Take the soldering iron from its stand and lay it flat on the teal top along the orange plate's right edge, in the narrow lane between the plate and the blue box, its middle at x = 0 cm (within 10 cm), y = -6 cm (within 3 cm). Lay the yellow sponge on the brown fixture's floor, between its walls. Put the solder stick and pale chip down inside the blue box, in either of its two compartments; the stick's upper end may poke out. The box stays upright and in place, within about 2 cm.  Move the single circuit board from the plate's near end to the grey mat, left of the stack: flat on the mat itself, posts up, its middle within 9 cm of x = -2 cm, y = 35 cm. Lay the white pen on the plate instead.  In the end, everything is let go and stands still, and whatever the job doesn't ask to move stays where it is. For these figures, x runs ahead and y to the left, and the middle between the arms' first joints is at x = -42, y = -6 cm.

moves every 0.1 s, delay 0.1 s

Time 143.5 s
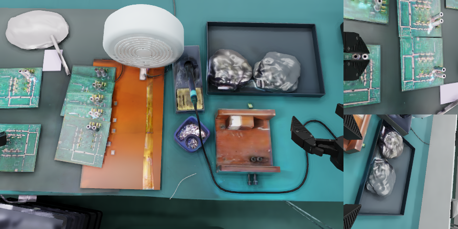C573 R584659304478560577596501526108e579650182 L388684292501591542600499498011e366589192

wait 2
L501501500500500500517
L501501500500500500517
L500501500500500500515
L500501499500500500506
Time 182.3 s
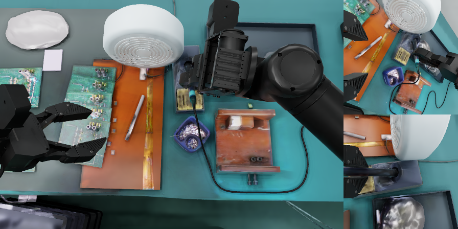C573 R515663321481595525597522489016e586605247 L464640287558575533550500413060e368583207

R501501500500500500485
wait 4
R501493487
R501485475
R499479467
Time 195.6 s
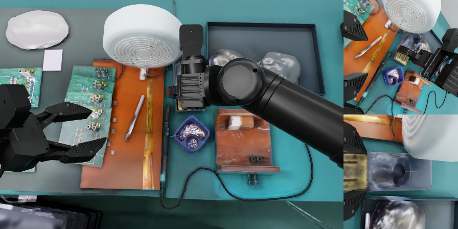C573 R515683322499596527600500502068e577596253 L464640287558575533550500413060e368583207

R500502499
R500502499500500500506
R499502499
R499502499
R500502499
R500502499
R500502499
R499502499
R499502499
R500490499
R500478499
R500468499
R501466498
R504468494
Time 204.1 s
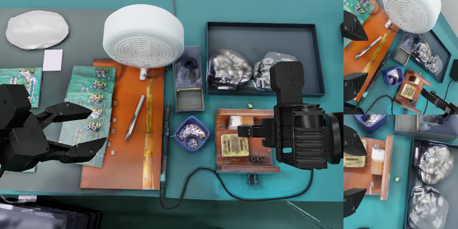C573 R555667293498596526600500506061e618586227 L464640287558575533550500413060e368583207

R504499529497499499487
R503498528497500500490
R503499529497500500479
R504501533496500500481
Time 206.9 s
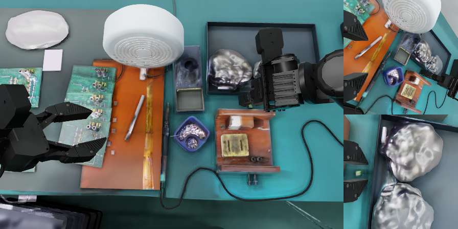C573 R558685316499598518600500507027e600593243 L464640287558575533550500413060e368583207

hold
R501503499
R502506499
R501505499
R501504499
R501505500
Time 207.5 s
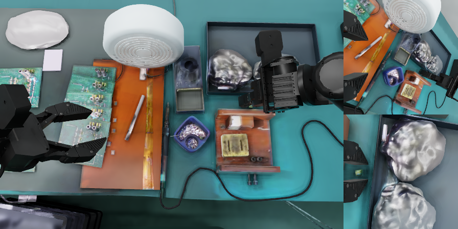C573 R558686316499598518600499507027e600593243 L464640287558575533550500413060e368583207

R500505500
R500504500
R499503500
R500500500
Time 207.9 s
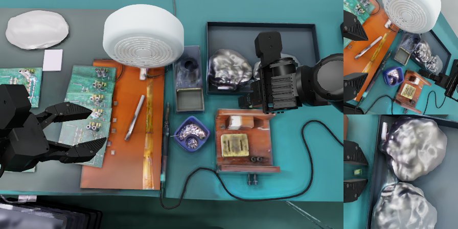C573 R558688316499598518600499507027e600594243 L464640287558575533550500413060e368583207

hold
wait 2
R500500500500500500474
R500500500500500500474
R500501500500500500482
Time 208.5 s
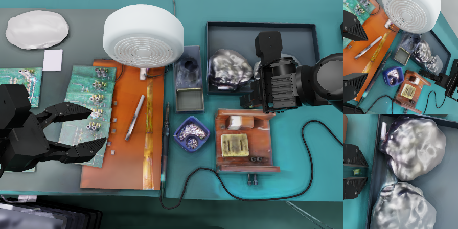C573 R558687317500598518600499507012e599594243 L464640287558575533550500413060e368583207

R499501499500500500489
R499501499500500500489
R499501499500500500489
hold
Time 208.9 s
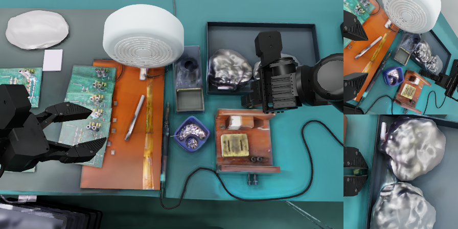C573 R558687317500598519600499507012e600593243 L464640287558575533550500413060e368583207

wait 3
R500484499
R500466499
R499448504
R497440505
R484459500506498501490
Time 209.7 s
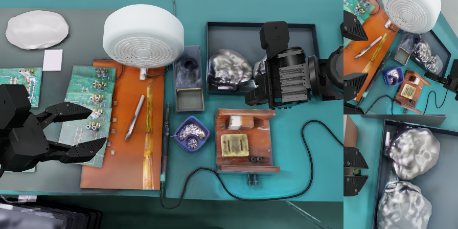C573 R558672315500599516600499507012e602590242 L464640287558575533550500413060e368583207

R472479495509496502490e512505490
R467491487508495502490e509512490
R466495487508496502490
R466497486508496502490
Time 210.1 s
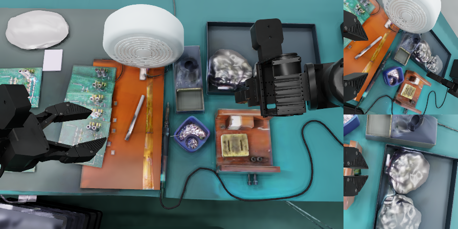C573 R545666312497596529599500512012e606590239 L464640287558575533550500413060e368583207

R466499485508496502490
R479499491506497501490
R478499491505497501490
R473497491508497501490
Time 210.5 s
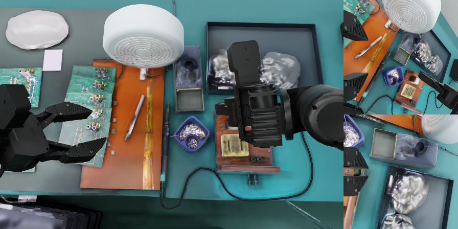C573 R535666307494593537599501516012e606594238 L464640287558575533550500413060e368583207

R465498486508495501490
R476499489505497501490
R478502490505497501490e495515499
R477503491506497501490
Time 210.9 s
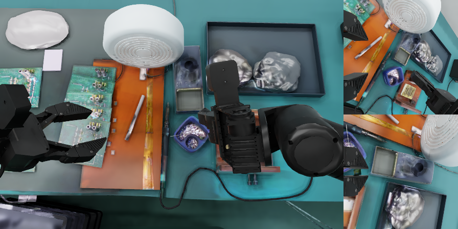C573 R525666303491588546598499521012e605598238 L464640287558575533550500413060e368583207

R473504488505497502490
R479502492505498501490
R486502494503498501490
R493506497
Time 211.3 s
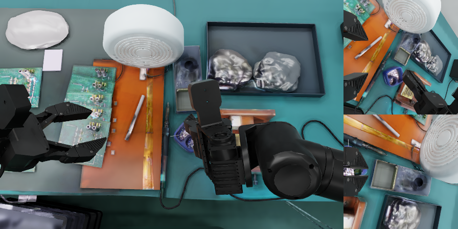C573 R516668299487585551597500524012e602602238 L464640287558575533550500413060e368583207

R498508500
R499509500
R499507501
R499507501
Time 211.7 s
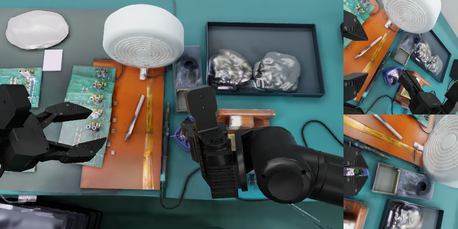C573 R515671299487585551597500525012e602604238 L464640287558575533550500413060e368583207

R499507500
R500506500
R500505501
R500502501
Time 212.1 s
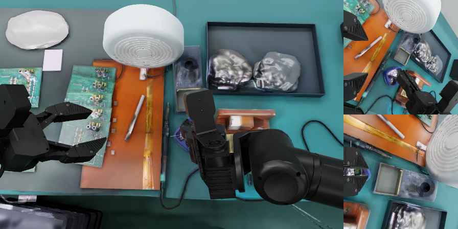C573 R515674299487585551597500525012e601605238 L464640287558575533550500413060e368583207

hold
R500498502
R500498502
R499498502
R499498501
R500498501
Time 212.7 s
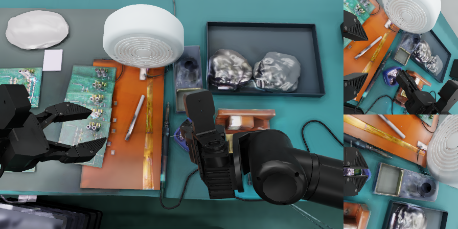C573 R515674298487585551597500525012e601606238 L464640287558575533550500413060e368583207

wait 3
R500502501
R500505501
R500506499
R500507498
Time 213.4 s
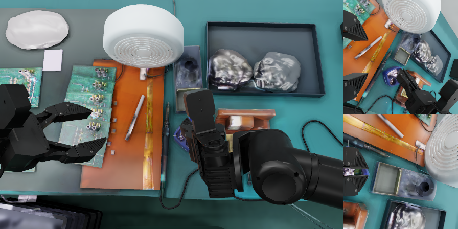C573 R515675299487585552597500524012e601606237 L464640287558575533550500413060e368583207

R500508498
R500509498
R499510497
R499507497
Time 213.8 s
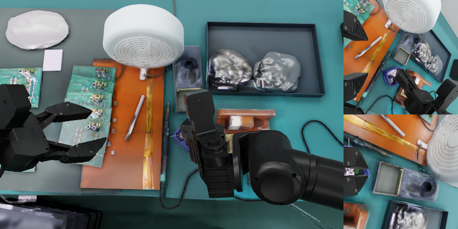C573 R515677300487585552597500524012e601607237 L464640287558575533550500413060e368583207

R499505497
R499503498
R500503498
R500503498
R500503498
R500502499
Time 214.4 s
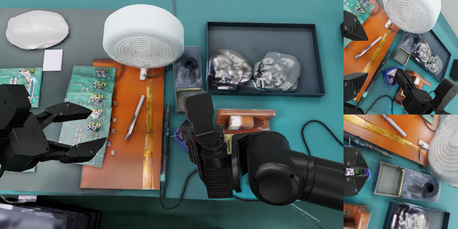C573 R515678299487585551597500524012e601607237 L464640287558575533550500413060e368583207

hold
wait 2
R500500500500500500514
R500500500500500500508
R500500500500500500506
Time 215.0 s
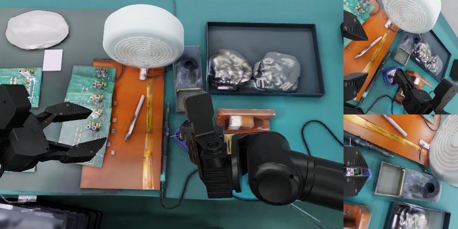C573 R515678299487585551597500524018e601607237 L464640287558575533550500413060e368583207

hold
hold
hold
R500486500
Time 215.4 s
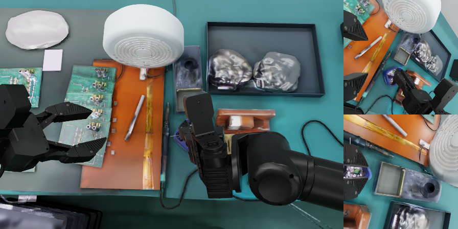C573 R515678299487585551597500524019e601606237 L464640287558575533550500413060e368583207

R501471500
R513460502502500500510
R526459502502500500510
R537463500501501500520
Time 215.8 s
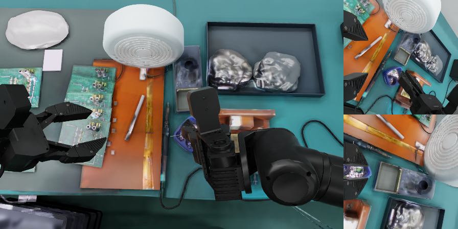C573 R520666297487586550597500525026e606601235 L464640287558575533550500413060e368583207

R541465500502501500516
R542468499502501500523
R540469499501500500516
R533474500501500500517e519487477
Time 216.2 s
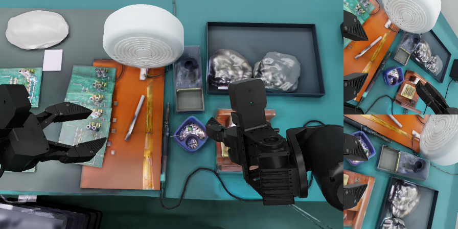C573 R536655295487586550597500525050e617593227 L464640287558575533550500413060e368583207

R527478502502501500511e514492481
R513489500501501501507
R505495501
hold
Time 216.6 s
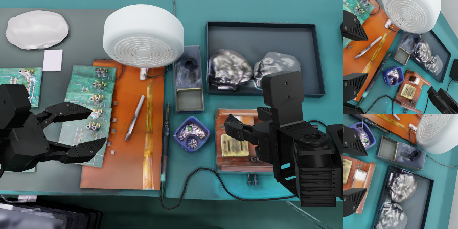C573 R542650296487585551597500524060e621590221 L464640287558575533550500413060e368583207

hold
hold
hold
hold
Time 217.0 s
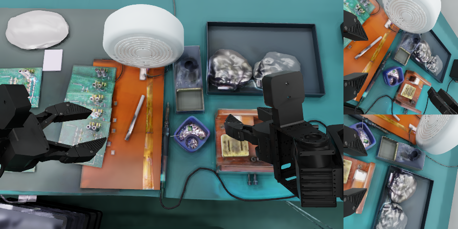C573 R543649296487585551597500524060e621590221 L464640287558575533550500413060e368583207

hold
hold
hold
hold
